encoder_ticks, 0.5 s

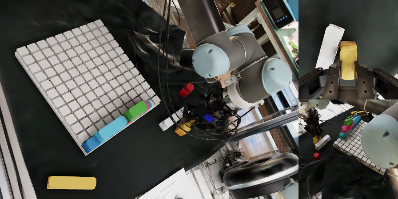R joints 5 -54 65 -100 -90 -117, 717 170 53, 0 0 -100, 83 55 0, 22. Camera 775 -386 768, -21 52 -83, 40 82 41
2110,1433,2789,909,1020,715,22

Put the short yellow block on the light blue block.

2110,1426,2755,950,1020,720,0
